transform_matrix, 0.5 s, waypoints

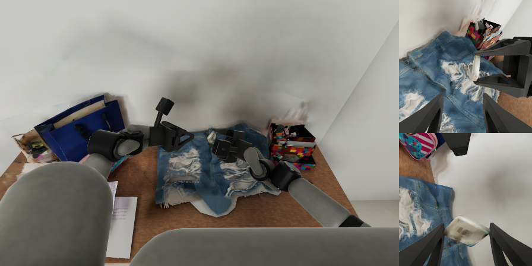R 516 12 206, 65 73 -20, 56 -28 78, 47. L 499 99 240, 46 -79 -41, -74 -60 31, 41. Base. Camera 62 60 687, 70 0 -71, 0 -100 0
right matrix: -0.514 0.562 0.649 0.516 0.616 -0.284 0.734 0.012 0.597 0.777 -0.200 0.206; gripper: 0.047
left matrix: 0.494 -0.738 0.460 0.499 -0.162 -0.597 -0.785 0.099 0.854 0.314 -0.415 0.240; gripper: 0.041
base: 0.000 0.000 0.000

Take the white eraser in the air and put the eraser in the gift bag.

right matrix: -0.670 0.498 0.551 0.519 0.550 -0.166 0.818 0.045 0.499 0.851 -0.163 0.217; gripper: 0.044
left matrix: 0.501 -0.739 0.450 0.512 -0.164 -0.592 -0.789 0.072 0.850 0.322 -0.418 0.224; gripper: 0.042
base: 0.000 0.000 0.001
